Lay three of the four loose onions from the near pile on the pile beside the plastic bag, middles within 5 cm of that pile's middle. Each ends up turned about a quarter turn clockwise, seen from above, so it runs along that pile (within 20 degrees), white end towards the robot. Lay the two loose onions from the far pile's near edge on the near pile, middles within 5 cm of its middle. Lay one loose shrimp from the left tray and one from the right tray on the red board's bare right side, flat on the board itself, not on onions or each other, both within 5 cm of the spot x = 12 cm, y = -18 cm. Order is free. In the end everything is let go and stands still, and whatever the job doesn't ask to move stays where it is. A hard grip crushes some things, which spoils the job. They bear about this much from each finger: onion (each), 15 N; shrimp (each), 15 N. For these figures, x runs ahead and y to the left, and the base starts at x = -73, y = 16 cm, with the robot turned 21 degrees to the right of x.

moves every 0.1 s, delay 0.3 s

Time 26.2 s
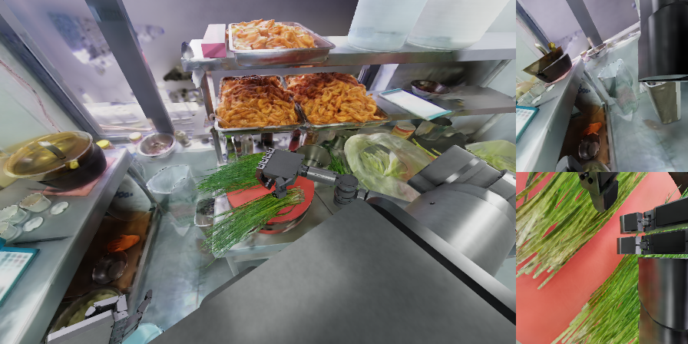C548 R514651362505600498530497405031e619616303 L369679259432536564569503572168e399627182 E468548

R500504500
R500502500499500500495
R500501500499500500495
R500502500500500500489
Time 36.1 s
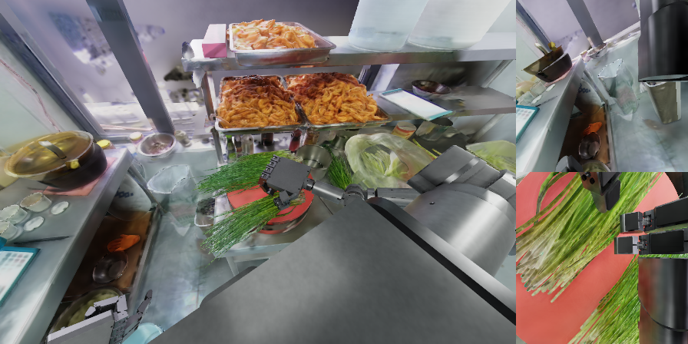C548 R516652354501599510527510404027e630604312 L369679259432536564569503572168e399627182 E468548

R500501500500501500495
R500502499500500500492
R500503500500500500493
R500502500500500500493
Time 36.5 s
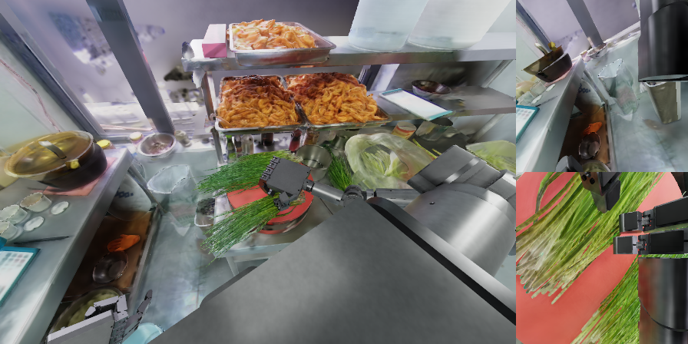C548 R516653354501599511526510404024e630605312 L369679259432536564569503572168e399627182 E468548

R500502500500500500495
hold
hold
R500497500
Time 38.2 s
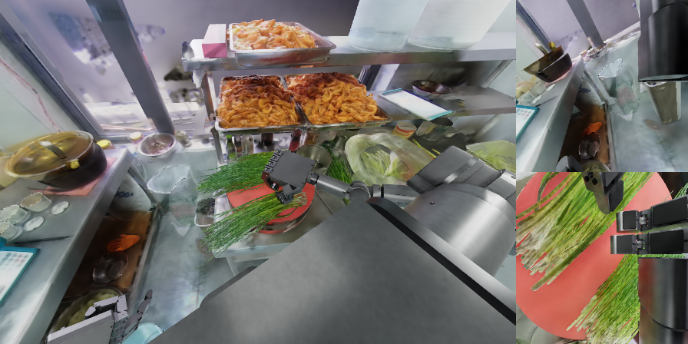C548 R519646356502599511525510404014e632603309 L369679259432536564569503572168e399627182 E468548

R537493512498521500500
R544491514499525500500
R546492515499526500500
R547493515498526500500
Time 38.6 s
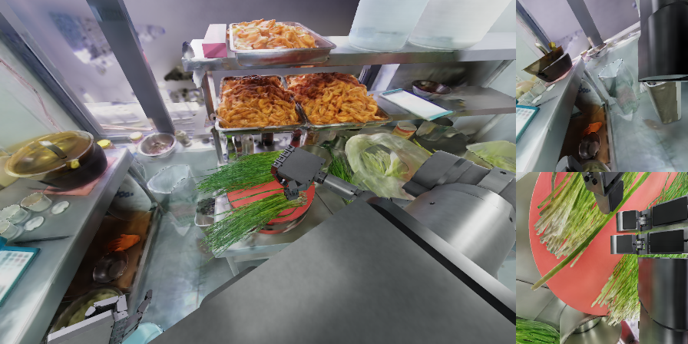C548 R530643361506599512505511401014e633607296 L369679259432536564569503572168e399627182 E468548

R551497514500525499500
R554502513501523500500e500498484
R557506513501523500500e503496487
R557508512502522499500
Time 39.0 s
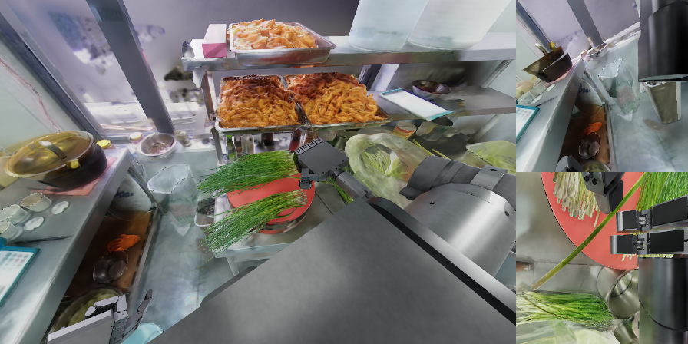C548 R553638369512599508462512408014e631609282 L369679259432536564569503572168e399627182 E468548

R557508512502522499500
R558507512501522499500
R555508510501523498500
R553510508502525497500
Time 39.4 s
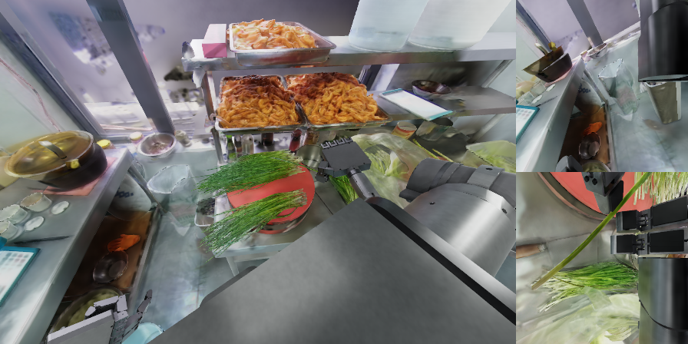C548 R575640375514599507436514425014e630609277 L369679259432536564569503572168e399627182 E468548

R547512505502526497500
R543512503501526496500
R540513503501525497500
R540513504502525496500
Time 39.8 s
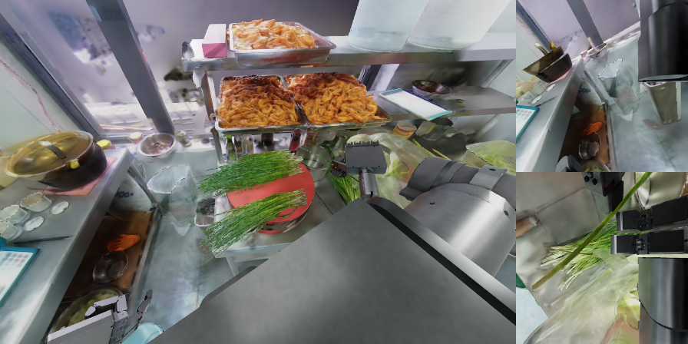C548 R600644379520598503413519454014e624613276 L369679259432536564569503572168e399627182 E468548

R531527504501520497500
R522539504501514499500
R514538503500507499500e493504516
R507534502499503499500e496502512
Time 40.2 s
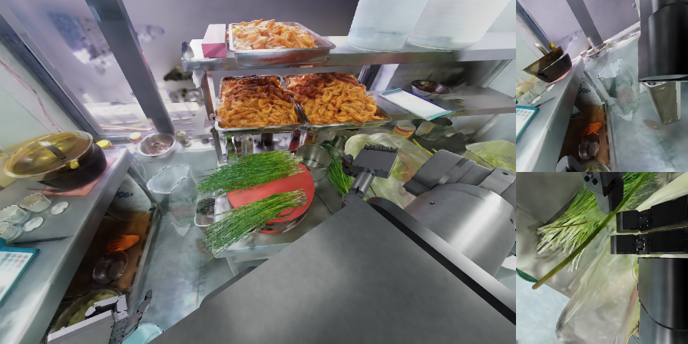C548 R619651381526596497404526490014e612621282 L369679259432536564569503572168e399627182 E468548

R504527501
R502522501
R501517501
R500513500
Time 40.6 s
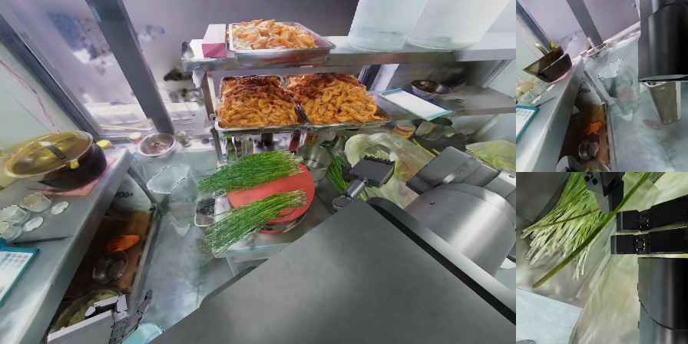C548 R624666382526596494403526500014e608623288 L369679259432536564569503572168e399627182 E468548

R500507500
hold
hold
hold
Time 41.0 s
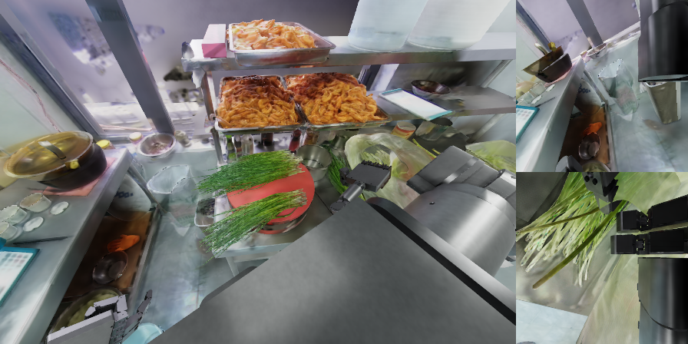C548 R625673382526596494404527501014e606624290 L369679259432536564569503572168e399627182 E468548

R500499500500501500508
R500499500500501500508
R500497500500500500506
R500495500
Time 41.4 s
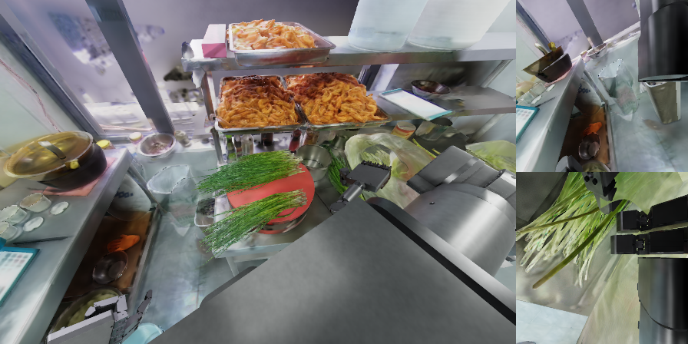C548 R625673382526596494404527501017e606624290 L369679259432536564569503572168e399627182 E468548

R500491500
R500488499
R496484494500501499505
R492481489500502498505
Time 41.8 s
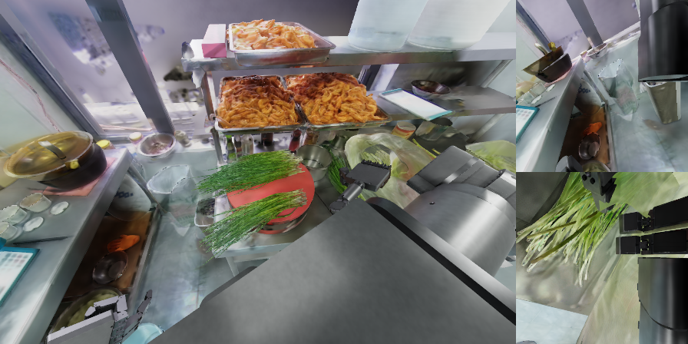C548 R624672382527596494404527501026e606624289 L369679259432536564569503572168e399627182 E468548

R487493480500503497507
R483505473500504496506
R484508476499503496505
R487506481499502496500
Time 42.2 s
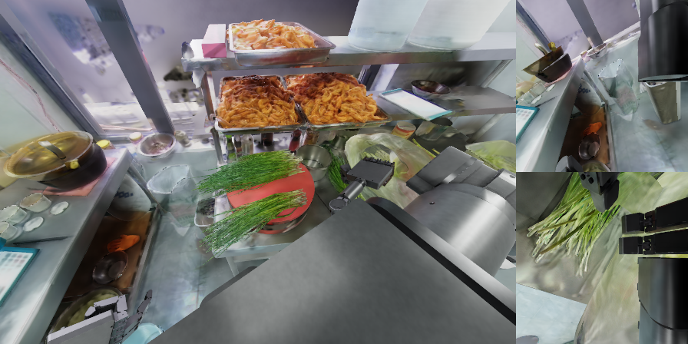C548 R622665379529595493404529503034e605624287 L369679259432536564569503572168e399627182 E468548

R490504486500502497500
R493503490
R497502495
hold
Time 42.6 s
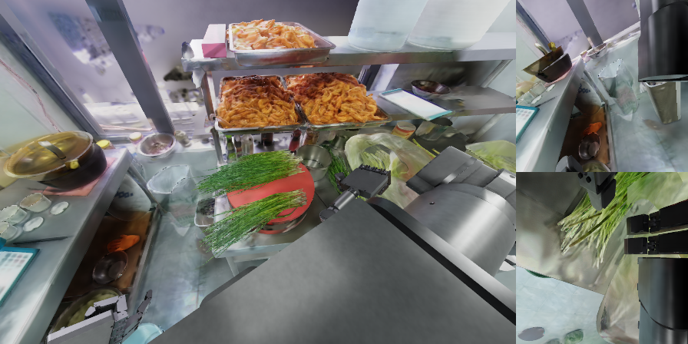C548 R617667369535593492407535507042e599625284 L369679259432536564569503572168e399627182 E468548

hold
hold
R502501500500503501500
R503502500500505502500
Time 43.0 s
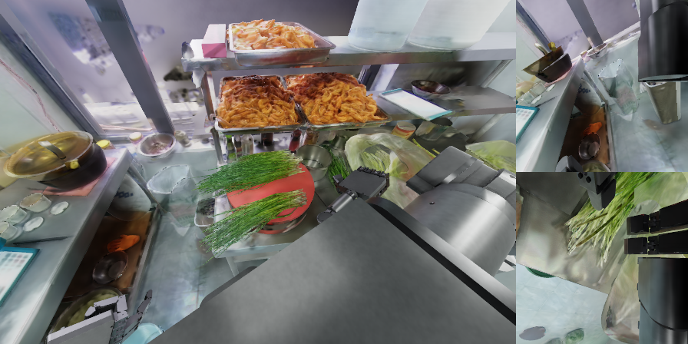C548 R615668367535593492407535507042e598625284 L369679259432536564569503572168e399627182 E468548

R504504500501507505500
R506506501502510507500
R508508501502512508500
R508508501502512509500
R506506501502510508500
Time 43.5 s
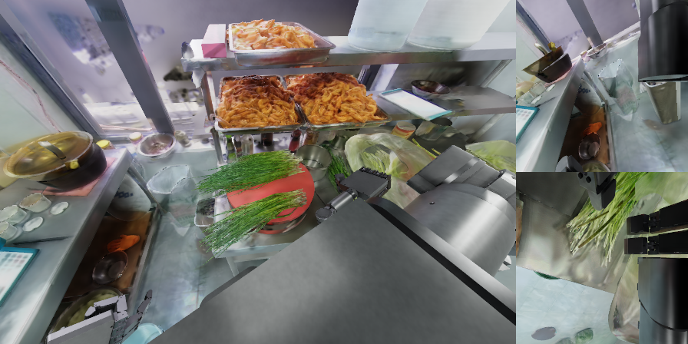C548 R617669367529595490406530515042e596626286 L369679259432536564569503572168e399627182 E468548

R505505501502508506500
R504504501501506504500
R503502500500504503500
R501501500
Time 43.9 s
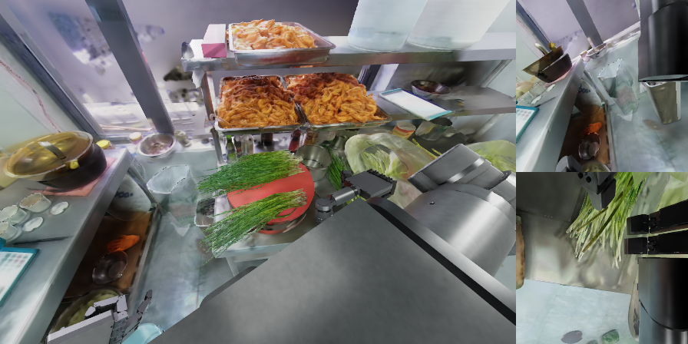C548 R620672368516598489407518532042e592627290 L369679259432536564569503572168e399627182 E468548

hold
hold
hold
hold
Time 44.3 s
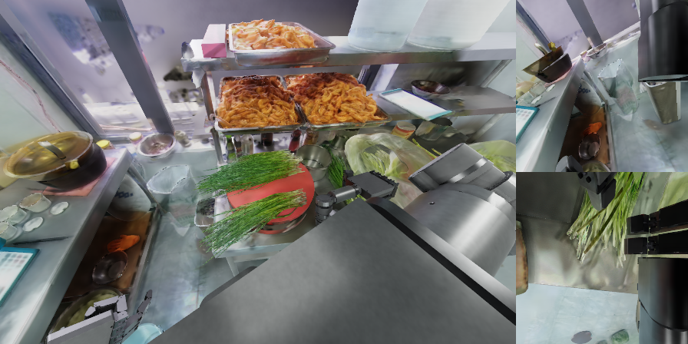C548 R621674368511599489408515536042e591627291 L369679259432536564569503572168e399627182 E468548

R500501500
R501502500
R501502500
R500502500
R500503500
R501503500
R501502499501500500500
R500502499
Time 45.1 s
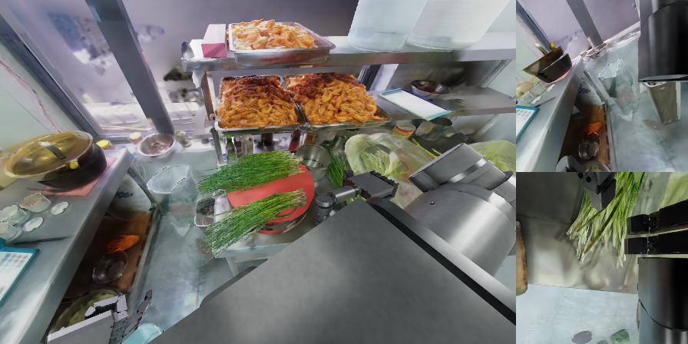C548 R621674368512599489408515536042e591627292 L369679259432536564569503572168e399627182 E468548

R500502500
R501502500
R500502500
R500503500
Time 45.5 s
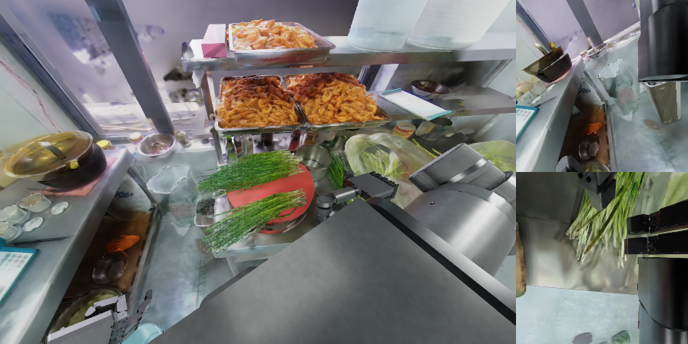C548 R621675368511599490408514537042e591627291 L369679259432536564569503572168e399627182 E468548

R500503500
R501502500
R501502500
R500503500
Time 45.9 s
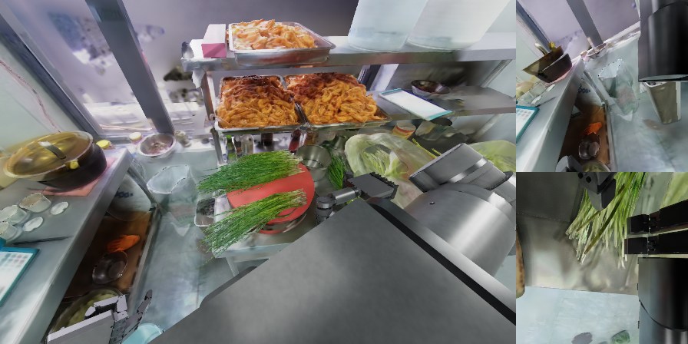C548 R622676367512599490408515537042e591627292 L369679259432536564569503572168e399627182 E468548

R500502500
R500502500
R499502500
R499502500
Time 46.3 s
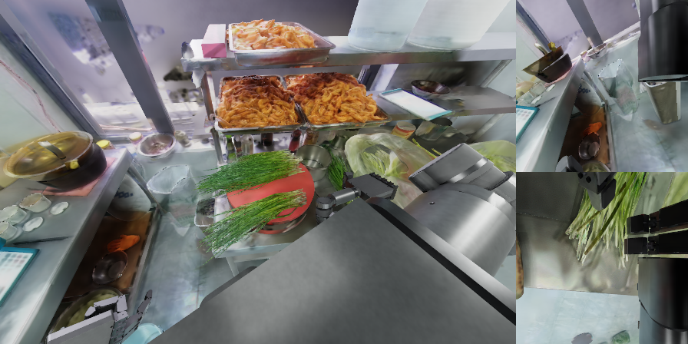C548 R622677367512599490408515537042e591627292 L369679259432536564569503572168e399627182 E468548

R499503500
R499503500
R499501500
R498500501
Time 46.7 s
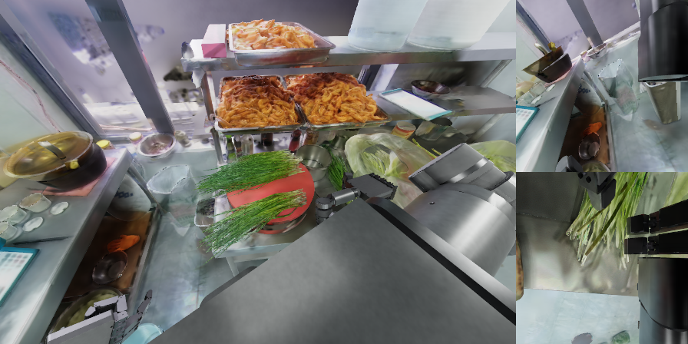C548 R622677368512599490408515537042e591627292 L369679259432536564569503572168e399627182 E468548

R498501501
R498501500
R497500500
R497501501
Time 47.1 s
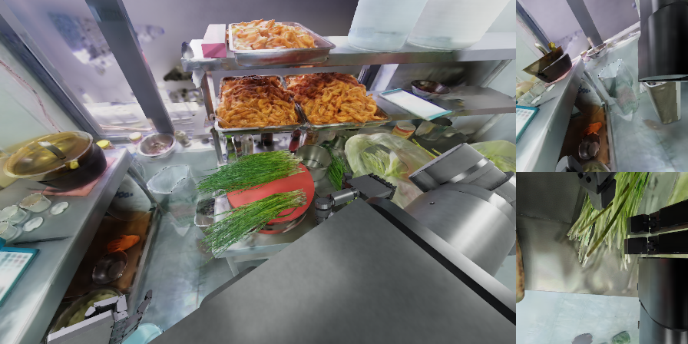C548 R621678368512599490408514537042e590627292 L369679259432536564569503572168e399627182 E468548

R500500500
R500500500
hold
hold
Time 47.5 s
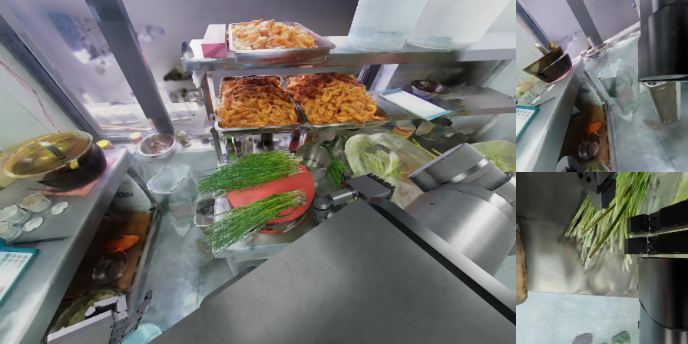C548 R620678368511599490408514537042e590627293 L369679259432536564569503572168e399627182 E468548

R500500499
R500500498
R500500498
R500500497
R500500497
R500500498
R499500498
R499500497
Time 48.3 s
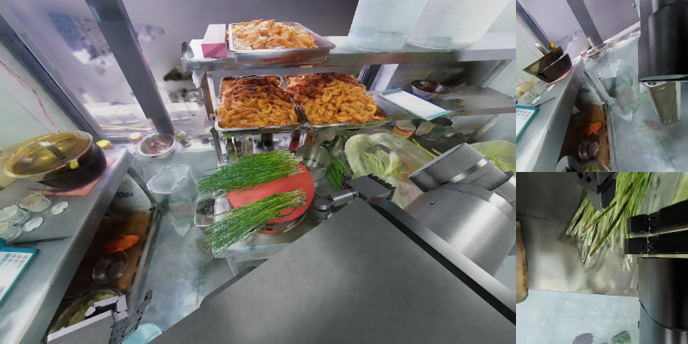C548 R620678367511599490408514537042e590627292 L369679259432536564569503572168e399627182 E468548

R499501497
R499501498
R500501498
R500501497
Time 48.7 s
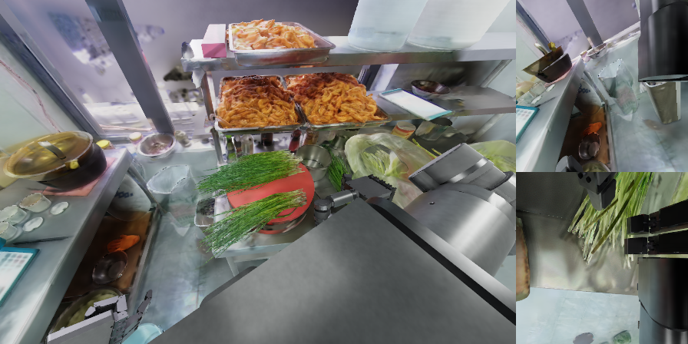C548 R620678366511599490408514537042e590627291 L369679259432536564569503572168e399627182 E468548

R499500497
R499500498
R499501498
R499501498
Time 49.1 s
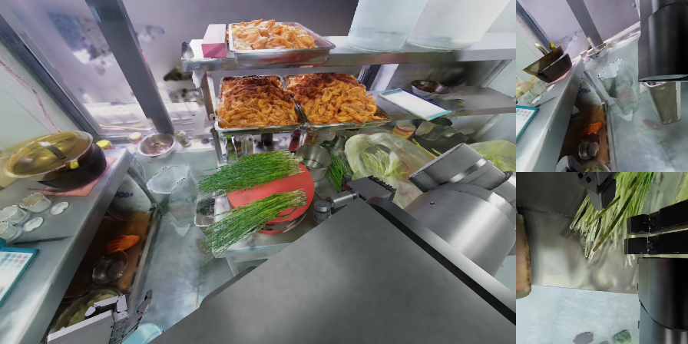C548 R620679365511599489408515537042e590627290 L369679259432536564569503572168e399627182 E468548

R499501498
R500501498
R500502498
R499502498
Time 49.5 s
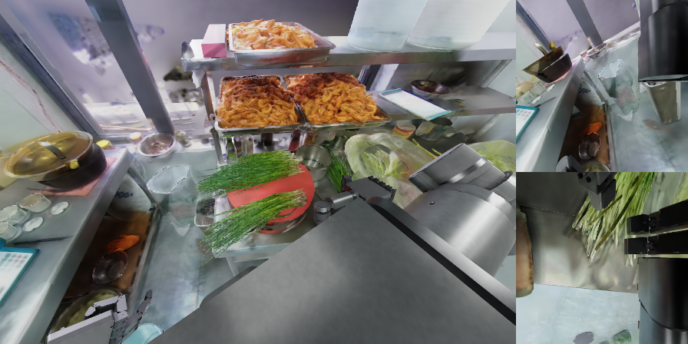C548 R619679364511599489408514537042e590627290 L369679259432536564569503572168e399627182 E468548

R499501497
R500501498499499500500
R500502498
R500502498
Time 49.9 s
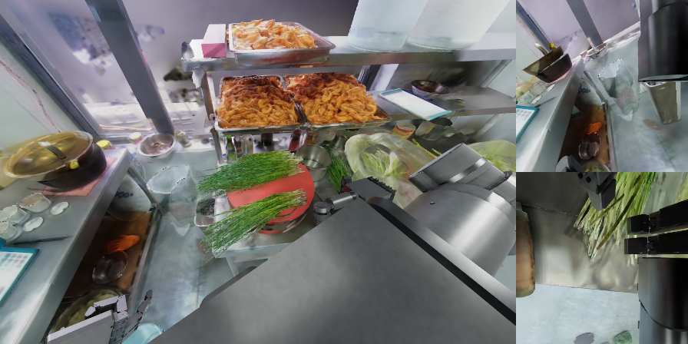C548 R619679363511599490408514537042e590627289 L369679259432536564569503572168e399627182 E468548

R500502499500499499500
R500502499
R501501499
R502501499500499499500
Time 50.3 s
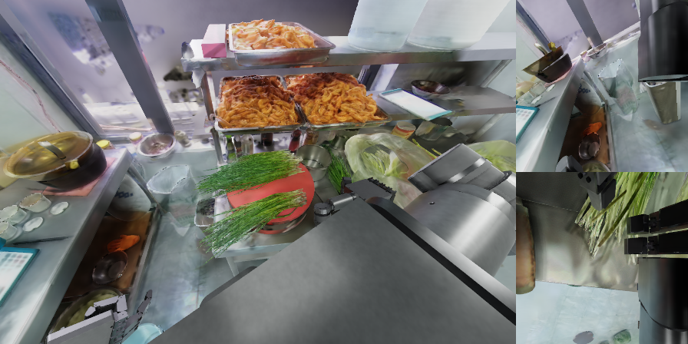C548 R619680363512599489408515536042e590627289 L369679259432536564569503572168e399627182 E468548

R502501499
R502500499499499499500
R502500499
R502501499
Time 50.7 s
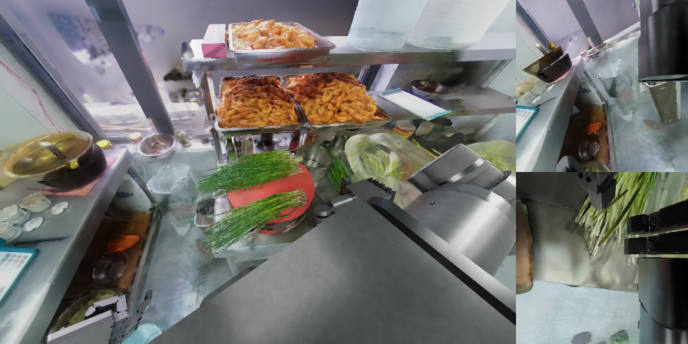C548 R619680362513599489408516535042e590627288 L369679259432536564569503572168e399627182 E468548

R502501499500499499500
R502500499
R503500499
R503500500499499499500
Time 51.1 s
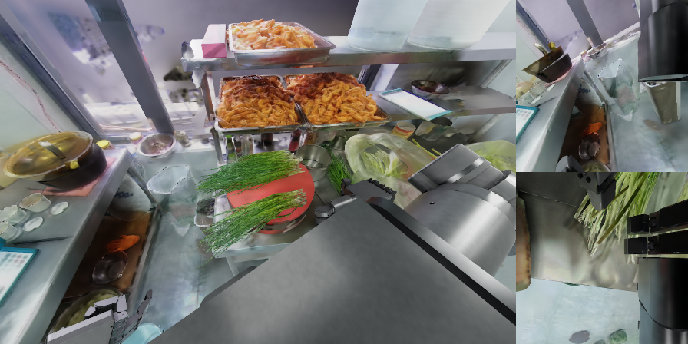C548 R620680362514598488407517534042e591627288 L369679259432536564569503572168e399627182 E468548

R502500500
R502500499
R502500499
R502500500500499499500
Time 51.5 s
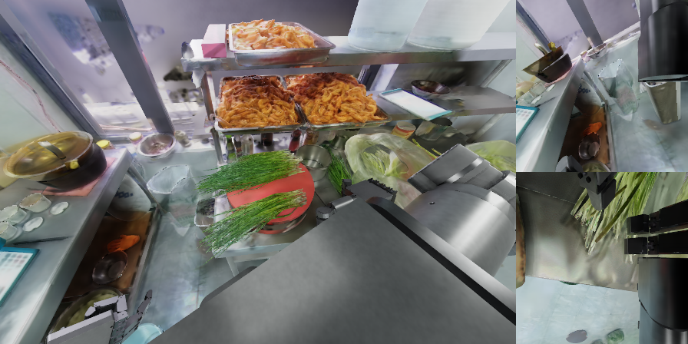C548 R621680362515598488407518532042e592627287 L369679259432536564569503572168e399627182 E468548

R502500500
R502500499
R502500499500499499500
R502500499
